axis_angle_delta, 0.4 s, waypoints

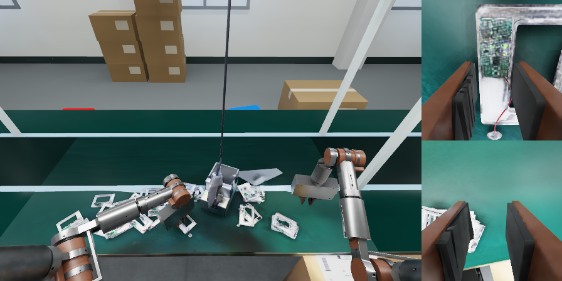R 618 -398 128, 7 -8 -99, -18 -98 6, 23. L 573 134 23, -1 0 -100, 71 -70 0, 24. Base. Camera 153 1 865, 75 0 -66, 0 -100 0

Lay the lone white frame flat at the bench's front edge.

right position: 0.0 0.0 0.0; gripper: 2.3
left position: -0.1 0.0 1.8; rotation: -0.49 0.50 0.72 0.6; gripper: 2.0
base: 0.0 0.0 0.0
